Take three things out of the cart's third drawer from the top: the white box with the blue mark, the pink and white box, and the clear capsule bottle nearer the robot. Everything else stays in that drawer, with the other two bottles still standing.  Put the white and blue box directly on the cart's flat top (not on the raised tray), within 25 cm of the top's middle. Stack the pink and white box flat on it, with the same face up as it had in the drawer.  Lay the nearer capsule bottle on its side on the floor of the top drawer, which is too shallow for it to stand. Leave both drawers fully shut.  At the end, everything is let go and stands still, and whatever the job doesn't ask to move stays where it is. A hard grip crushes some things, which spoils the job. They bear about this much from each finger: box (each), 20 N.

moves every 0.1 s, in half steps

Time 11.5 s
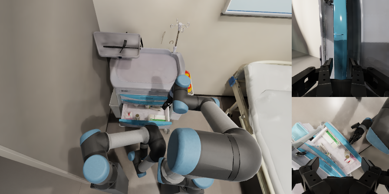C555 R546721388489599510428499430085 L508826397504443582502582557034

R486520512499518502500 L501498463
R486518512501518503500 L503498465
R486518512499518502500 L503498465
R486518512499518502500 L501500465
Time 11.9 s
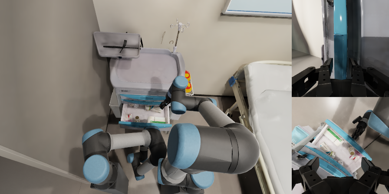C555 R543725390489599512421498439085 L508826391504443582503582557034

R488516511499514502500 L501500471
R490514512501514503500 L501500471
R488516511499516502500 L499500470
R486520512499518502500 L499502464
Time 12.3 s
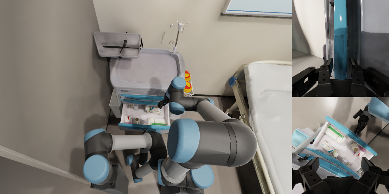C555 R541727392489599513415497447085 L508826387504443582503582557034

R486520512499518502500 L499502464
R487520515502520501500 L499502464
R488516511500514500500 L498502474
R488518511499516502500 L498504479
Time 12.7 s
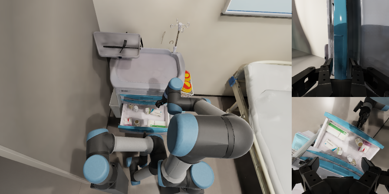C555 R539731394490598514410497457085 L508826382504443582503582557034

R486518512499516502500 L500506481
R484522516501522503500 L499510483
R483522515499522502500 L498514487
R484522516499522502500 L497516482
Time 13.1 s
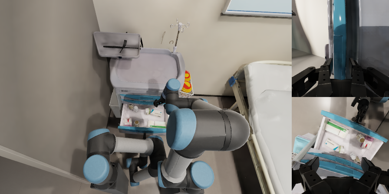C555 R537734396490598516406496467085 L508827379504442582503582558034

R484522516499522502500 L497516476
R488516511501514503500 L498512479
R490514512501514503500 L498506487500500500466
R488514511499514502500 L499500491500500500466
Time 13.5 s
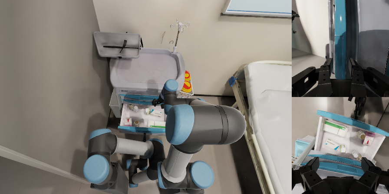C555 R535737398491598517402494479085 L508828376504442582503582558026

R488516511500516500500 L498498493500500500467
R491514510500514500500 L497496497499500502481
R491512510502512501500 L496494499
R491512510499512502500 L497492501
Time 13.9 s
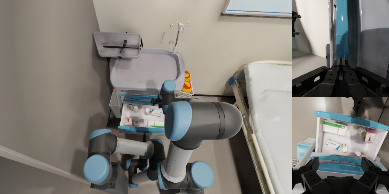C555 R534740400492598518401494487085 L508827376504442582502582557002

R491510510499508502500 L500494500
R493510508499508502500 L501494503
R493508508500508500500 L501494504
R494508506502508501500 L500494506
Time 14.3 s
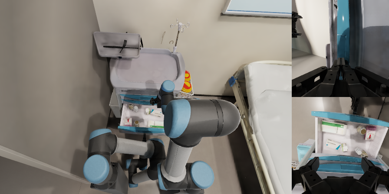C555 R533741401492598518400493493085 L508826376504443582502582557002

R492508506500508500500 L501494504
R494508505499506502500 L501494504
R494508506499506502500 L501494504
R496506505 L501496504
